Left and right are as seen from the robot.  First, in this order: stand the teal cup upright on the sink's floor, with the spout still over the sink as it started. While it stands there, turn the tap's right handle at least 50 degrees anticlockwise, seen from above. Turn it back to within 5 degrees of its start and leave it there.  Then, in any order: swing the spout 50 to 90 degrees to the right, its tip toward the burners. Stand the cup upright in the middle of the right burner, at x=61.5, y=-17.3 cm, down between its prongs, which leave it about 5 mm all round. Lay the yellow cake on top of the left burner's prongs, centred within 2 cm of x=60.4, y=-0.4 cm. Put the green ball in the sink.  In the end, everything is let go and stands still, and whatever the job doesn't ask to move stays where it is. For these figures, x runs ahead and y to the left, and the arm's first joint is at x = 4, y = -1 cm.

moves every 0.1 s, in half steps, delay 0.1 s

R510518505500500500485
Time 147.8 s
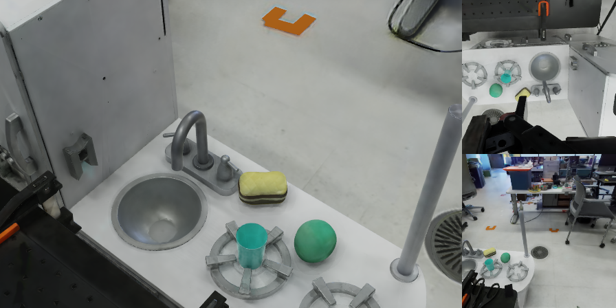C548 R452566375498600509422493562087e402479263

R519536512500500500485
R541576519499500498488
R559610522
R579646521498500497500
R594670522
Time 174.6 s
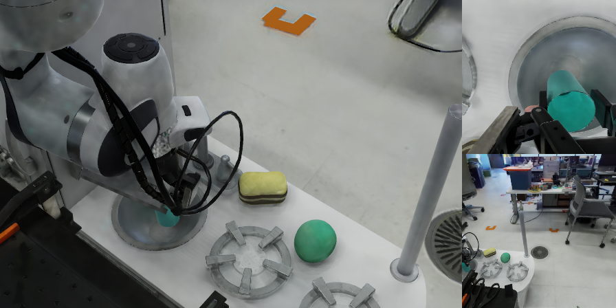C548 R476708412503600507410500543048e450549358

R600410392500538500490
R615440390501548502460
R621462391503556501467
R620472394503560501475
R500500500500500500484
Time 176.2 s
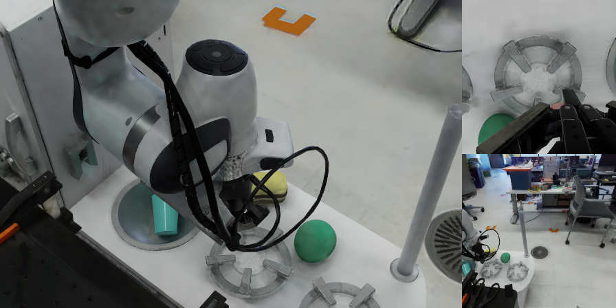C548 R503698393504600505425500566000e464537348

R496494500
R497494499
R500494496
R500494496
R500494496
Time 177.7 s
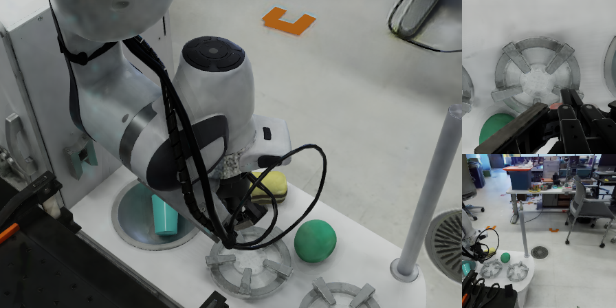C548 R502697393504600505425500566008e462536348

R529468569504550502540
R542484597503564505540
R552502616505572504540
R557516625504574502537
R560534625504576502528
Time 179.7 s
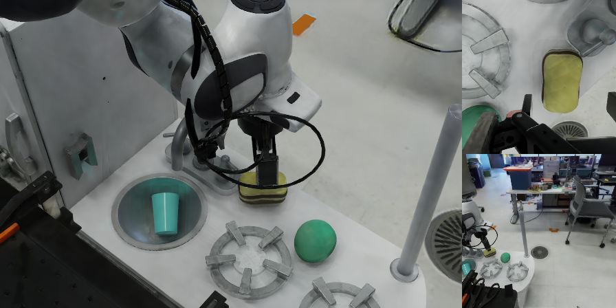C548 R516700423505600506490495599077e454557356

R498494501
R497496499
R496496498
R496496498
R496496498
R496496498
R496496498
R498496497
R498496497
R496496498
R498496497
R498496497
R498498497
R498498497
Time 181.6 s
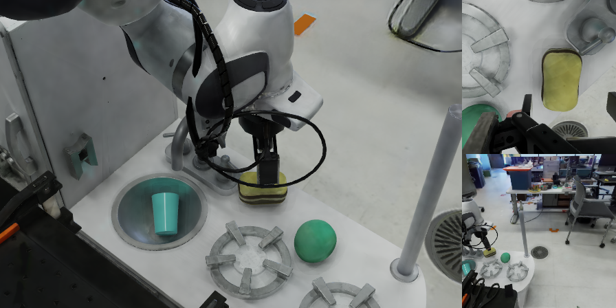C548 R516699423505600506490495599077e455556356

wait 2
R502512499505506504500
R504524495511512510500
R506542499511512510500
R512556500509508506500
R516568507508504502500
R513576518506500499500
R513572520505498497500
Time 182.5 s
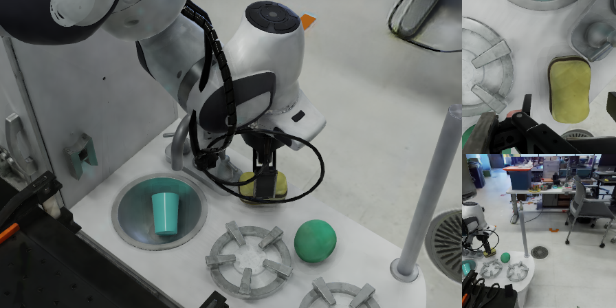C548 R515704421499600508498492600077e458559354

R511562521505498497500
R513546520505498497500
R513532518505500497500
R515522517
R514516515
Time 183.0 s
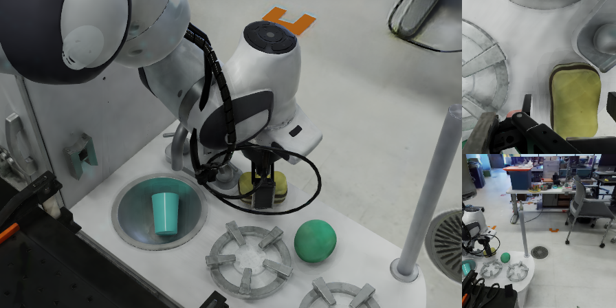C548 R514711422499600509497491600077e458567353

R513516513503500498460
R512518511503500498460
R510516508503500498460
R508512509503500498460
R506504510503500498460
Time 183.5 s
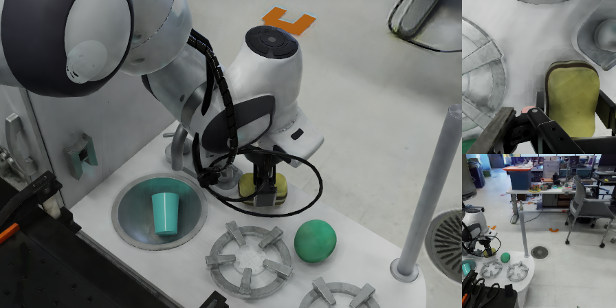C548 R515713422500600510497490599049e459569353

R505498508502500499460
R503498505502500499460
R500498500500500500460
R499498498500500500460
hold
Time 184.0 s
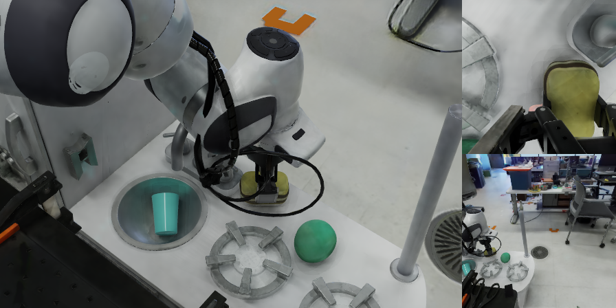C548 R516714423500599511497489599041e459571352

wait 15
R506486491
R515472483
R516444473500498500490
R514420465500496500490
R496420441498476501490
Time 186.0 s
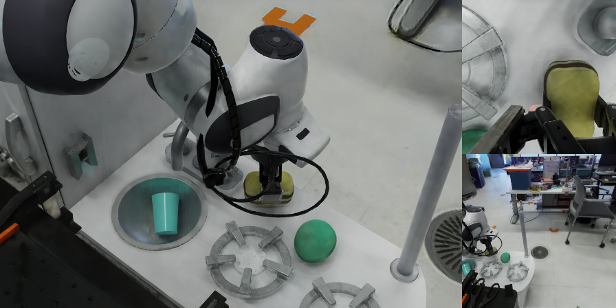C548 R519710421501599511497489599041e460566352

R478430419499456503490
R465452399498438504490
R460472388497428502490
R459482382498422501490
R459488382497420499490
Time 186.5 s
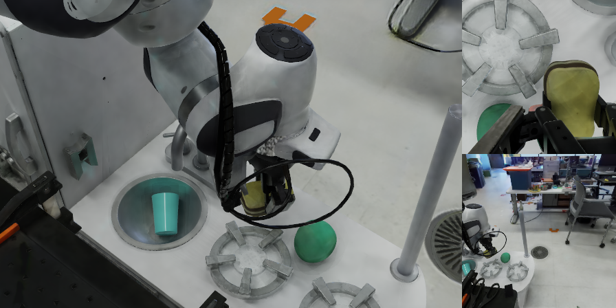C548 R515702405497599511462489592041e467549348

R466496401498428501490
R477504418500438500490
R488516446500458500490
R497526469501472497490
R501528483501484497490
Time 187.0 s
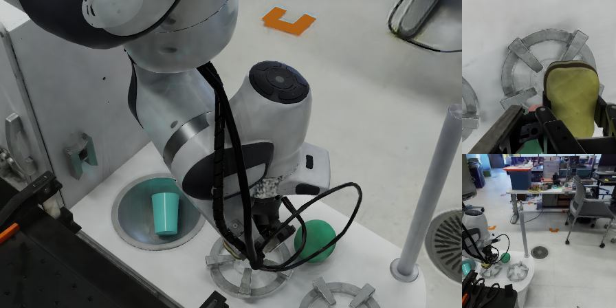C548 R509703391492599509434488574041e473543342

R505530492501492497490
R508526497
R513522499
R519518500
R520516502
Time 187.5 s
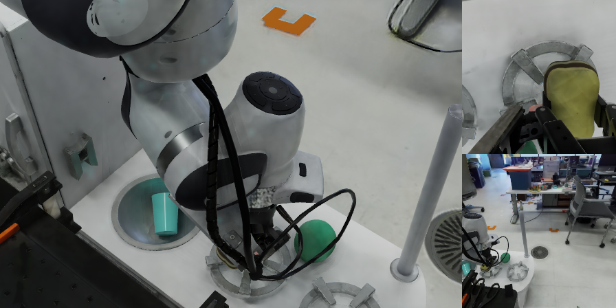C548 R507705389491599508430488571041e474544341

R520516502
R520516502
R517514504
R510510505
R506506506
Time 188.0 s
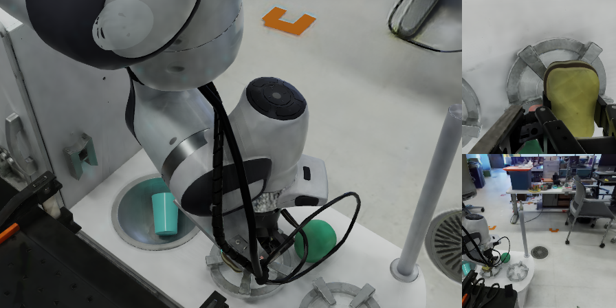C548 R509707388492599509430489570041e475545340

R500502504
hold
R497498502
R496498500
hold
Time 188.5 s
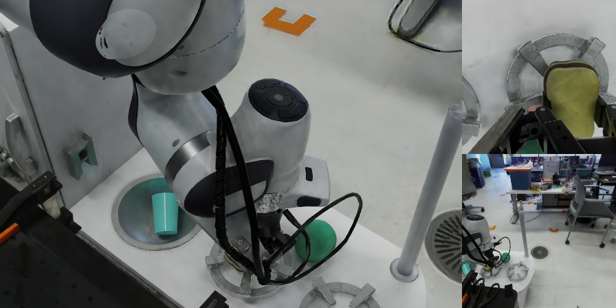C548 R510707389493599509430488570041e475546340

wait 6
R500498496
R500498496
R500498496
R500498496
R500498496
R501498497499500498533
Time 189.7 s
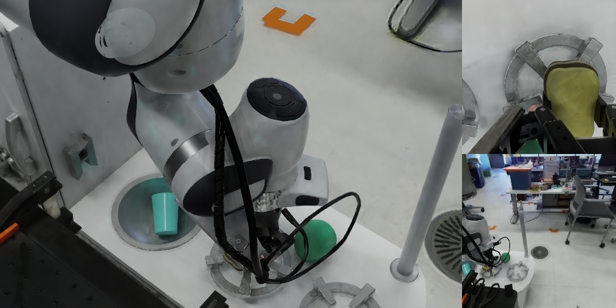C548 R509707389493599509430488571041e475546341

R501498497499500498533
R501496497500500500533
R500496500500500500524
R498476497500500500515
R497458495500500500506
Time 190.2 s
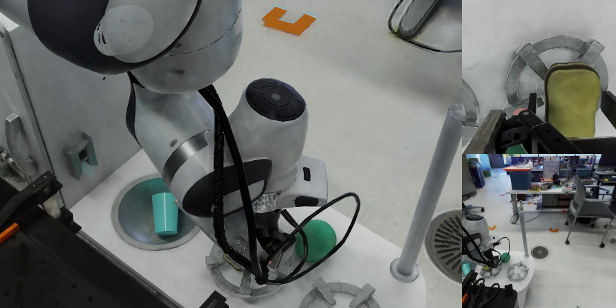C548 R509707389493599508430489571071e475546341

R495430496
R493408497
R484394512501494497482
R474390526501490494482
R456394554503480489486
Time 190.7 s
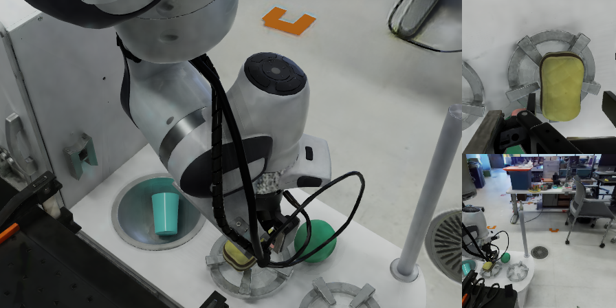C548 R509696390494599509429489570065e472537341

R442402577504472483500
R434410591504468481500
R434416598506466480500
R436428597504470481500
R442438595505474482500
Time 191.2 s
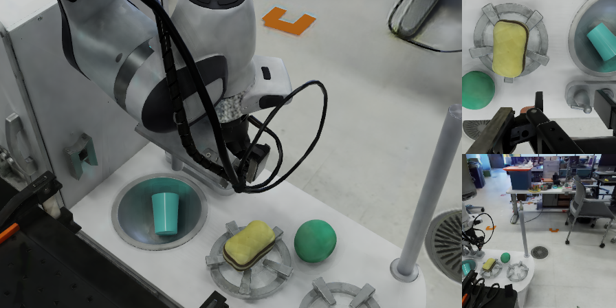C548 R498679407502599512417495556056e460524346

R445458593503482486500
R447474597502488492500
R457500593501494494500
R466522589
R487550565
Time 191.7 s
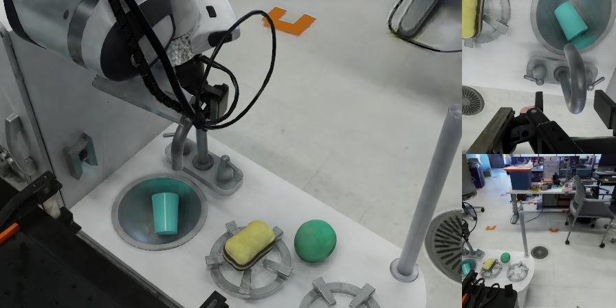C548 R486671425508598516412500547056e446522351

R504572545
R512572523
R514564510
R511542510
R508526514
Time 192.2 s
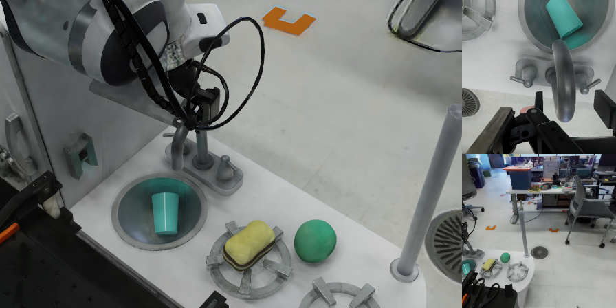C548 R484680429509599515412501547056e444529356

R509514518
R509510518
R508510516501500502460
R507512515501500502460
R505512511501500502460
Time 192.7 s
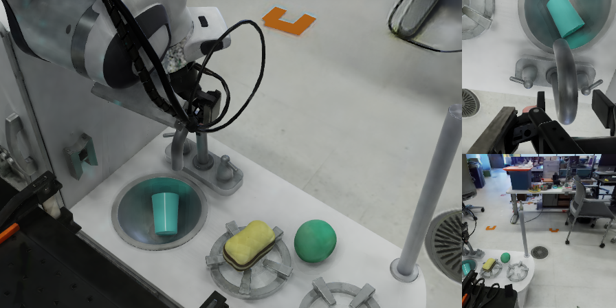C548 R484681430509598515412501547047e444531356

R503510508499500503460
R499508503499500503468
R497502502499498503478
R498502501499498503479
R498502501498498501479
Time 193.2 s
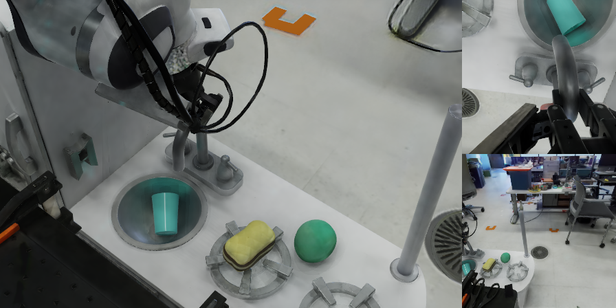C548 R485682431509598515412501547021e445533356

R498502501500498500479
hold
hold
R502502499500484500490
R507502496500472500490
R513502494500452500490
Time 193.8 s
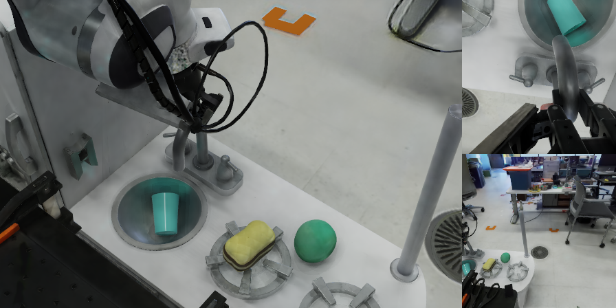C548 R485682431508599515411501545021e446533356

R517502494501440502490
R523502495501428502490
R526502496501422502490
R527502497501416502490
R529502501501412502490
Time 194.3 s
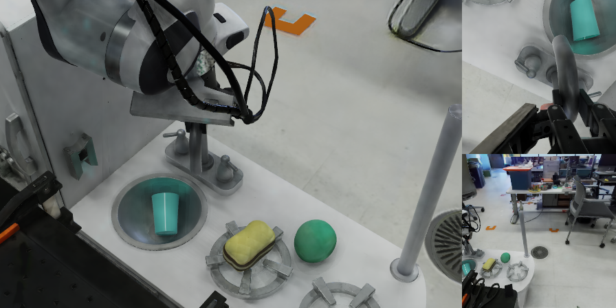C548 R489682430502599517400501507021e457533351

R528502504501412502490
R528502506500414500490
R526502507500418500490
R524502508500422500490
R520502509500432500490
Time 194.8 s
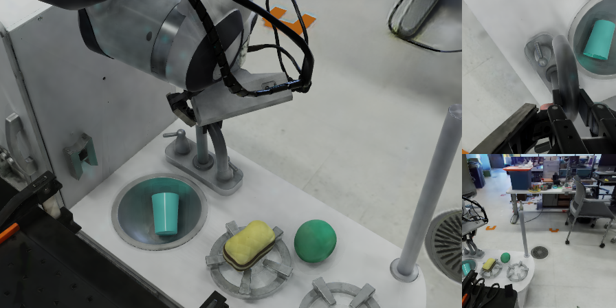C548 R494682431492599515410500455021e469537344

R517502508500440500490
R512502504500460500490
R508502502500476500490
R504502500500486500490
R503502498500490500490
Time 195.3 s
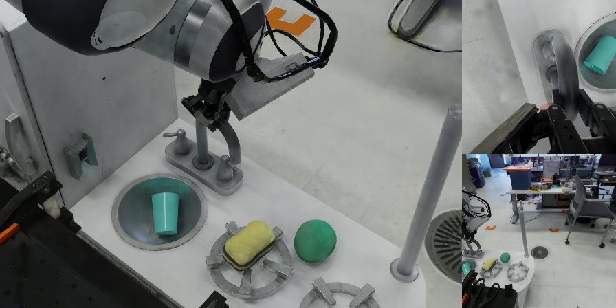C548 R496682432488598513426500433021e473541342

R503502498500492500490
R503504498500494500490
R503504498
R502502496
R501502497
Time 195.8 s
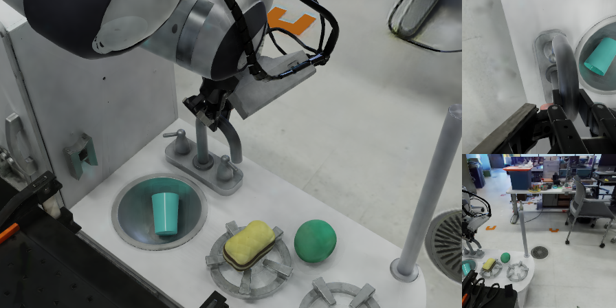C548 R496682432488598513428500431021e473542341

R501502497
R501502497
R501502497499500498537
R501502497499500498537
R501502497499500498536
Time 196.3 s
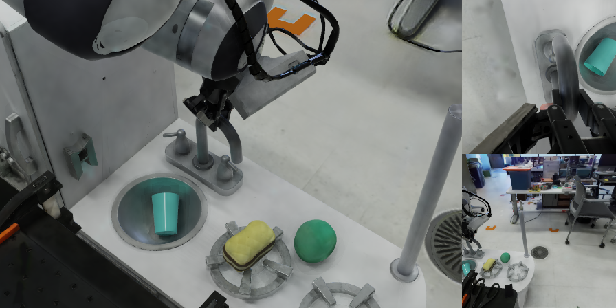C548 R497682432488598513428500430026e473542341

R496500500500500500527
R487476501500498500518
R483452499500498500508
R471430488497510499500
R457412473495522496500
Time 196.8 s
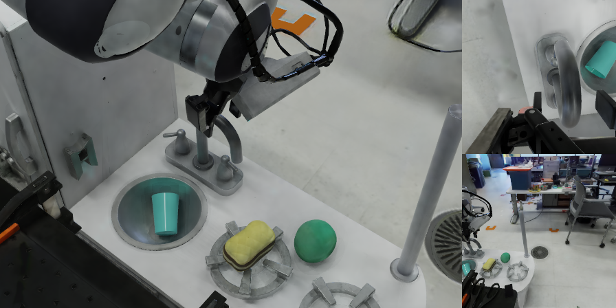C548 R498681432488598513428501431058e473541341

R433424453490546495500
R412444439487564491500
R400474431485576488500
R395496427487582487500
R410542439490574488500
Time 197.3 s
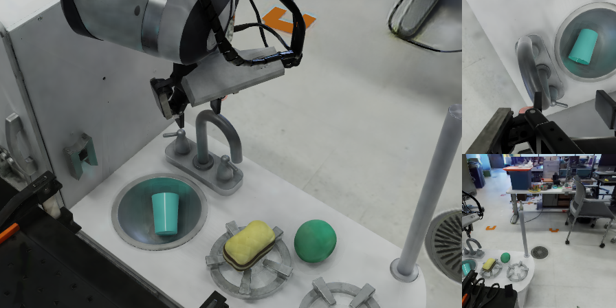C548 R487675427495600508411499455058e465530344

R427580451494566490500
R448612466497554492500
R466636479500546496500
R483636492502534496500
R498628504504526495500
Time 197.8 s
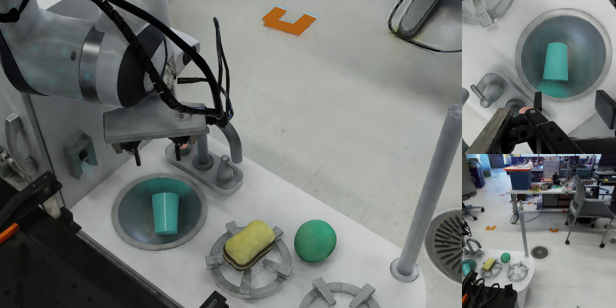C548 R473692418502600502401502486058e451535354

R507612515505518497500
R511598521505514497500
R510572520507510496500
R507552515507508496500
R505528511507508496500
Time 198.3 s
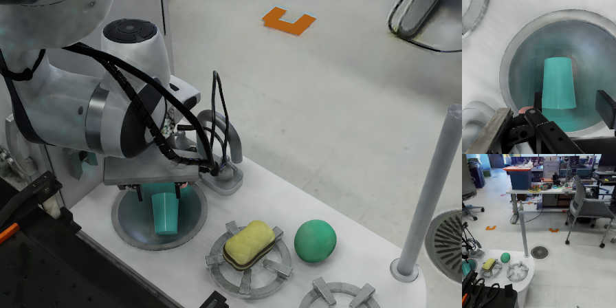C548 R472712417502600501400502492058e450552358

R503512512505508497500
R503500512505508497500
R503494512505508497500
R502494511503508498500
R501494509503508498500
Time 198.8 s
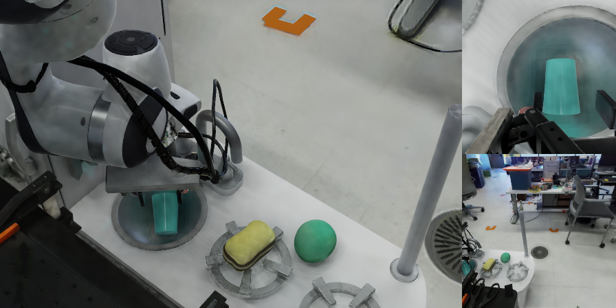C548 R473715418503600502400503493058e450556358

R500496507503506498500
R499496503
hold
hold
R501500494
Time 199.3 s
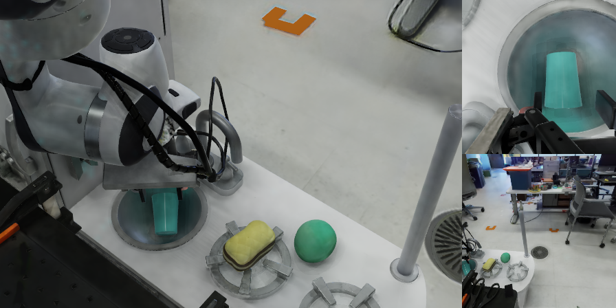C548 R473715419504600504400504496058e448556359

R499500494
R499500494
R498500497
hold
hold
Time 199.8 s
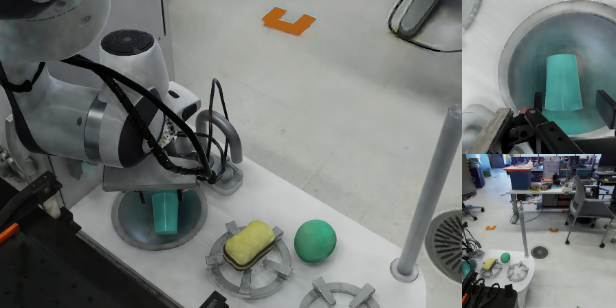C548 R473715418504600503400504496058e448556359

hold
R499510503
R501524506
R503538508
R504548510
R506556513
R507558515
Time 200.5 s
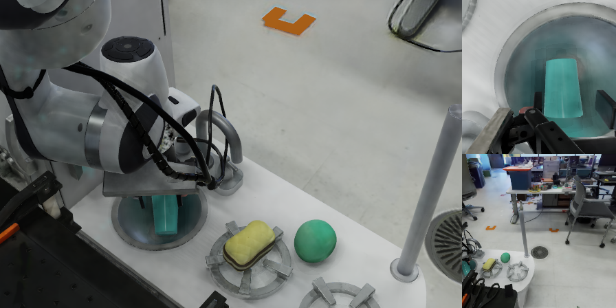C548 R473718418504600503400504496058e448559359

R508552516
R508546516
R506536513
R506530510
R506520510
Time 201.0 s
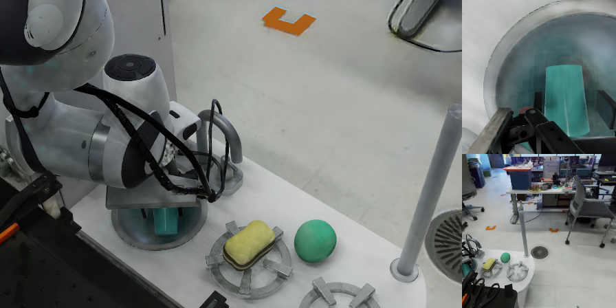C548 R473725418504600504400504496058e448566358

R506514510
R506510510
R505508508
R504508507
R503508505
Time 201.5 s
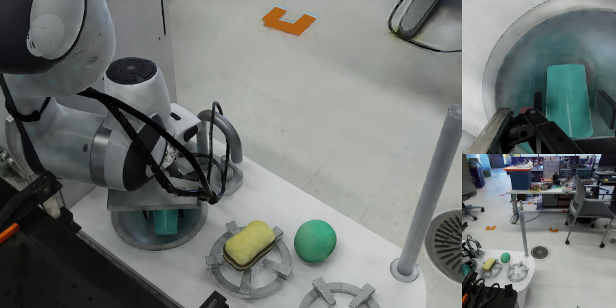C548 R473726419505600504400505496058e448568358

R501508502
R498504501
hold
hold
hold
